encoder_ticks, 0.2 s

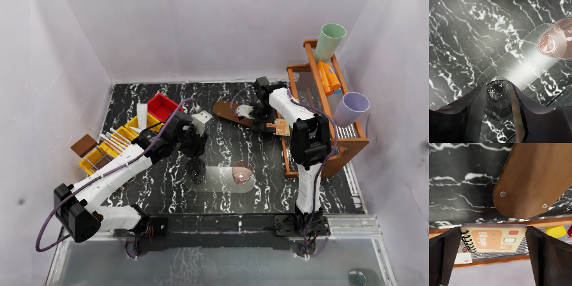R joints 18 120 102 -65 -2 -72, 414 -210 84, 11 5 -99, 99 -2 11, 81. L joints -41 72 65 -39 4 -4, 236 72 201, 47 -52 -71, -67 -74 9, 28. Camera -176 2 947, 50 2 -86, 0 -100 -2
2248,3418,3214,1306,2029,1230,81,1578,2868,2792,1600,2092,2004,28

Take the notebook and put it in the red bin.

2268,3378,3270,1306,1944,1397,40,1628,2907,2855,1568,2150,1978,30
